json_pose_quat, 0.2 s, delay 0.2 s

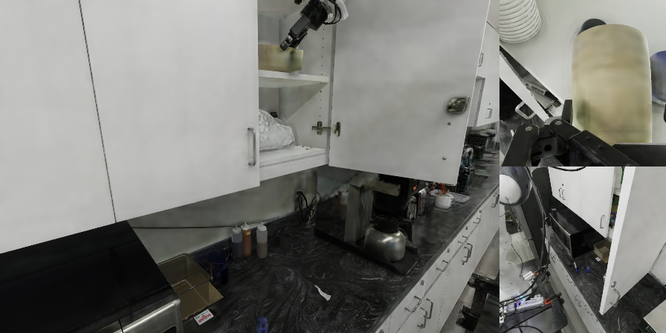R 750 -93 864, 51 48 -71, 68 -73 -1, 88. Camera 147 513 685, 77 -59 -23, -61 -79 -2
{"arm": {"position": [0.750, -0.093, 0.864], "rotation": [0.140, -0.863, -0.336, -0.351], "gripper": 0.088}}

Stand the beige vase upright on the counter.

{"arm": {"position": [0.740, -0.098, 0.837], "rotation": [0.119, -0.880, -0.325, -0.326]}}
